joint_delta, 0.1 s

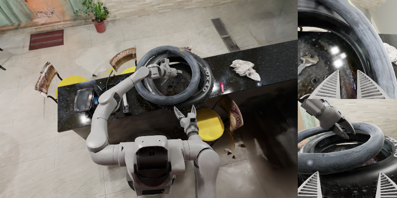R joints -144 4 8 -166 4 -25 8, 349 -251 147, 92 2 -39, 2 -100 0, 118. L joints 4 9 69 -69 -125 29 41, 639 -253 148, 40 -62 -67, -20 -78 60, 35. Camera -130 14 1231, 46 -2 -89, -6 -100 -1

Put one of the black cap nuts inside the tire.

R500500500500500500500501 L569588445371449448533501
